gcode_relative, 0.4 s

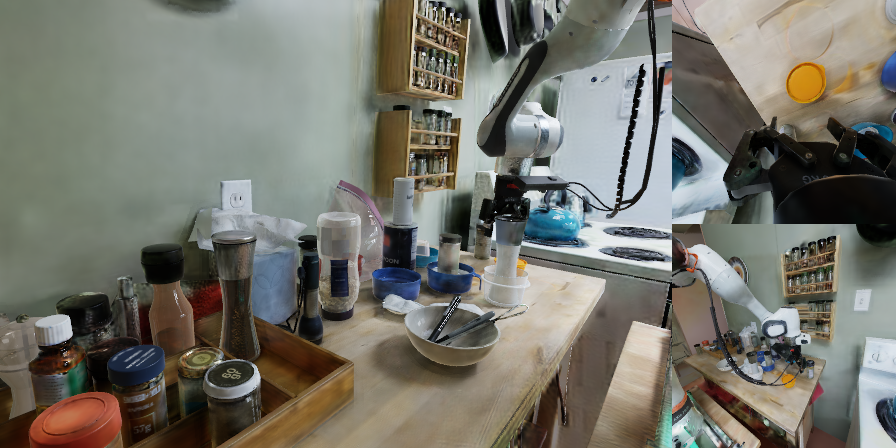R 458 -306 91, 9 -3 -100, 43 90 1, 84. Camera 94 733 317, 68 -71 -19, -72 -69 1

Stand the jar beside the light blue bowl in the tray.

G91 G1 X26.1 Y-22.9 Z23.7 A-1.7 B-3.0 C5.6 S84.2
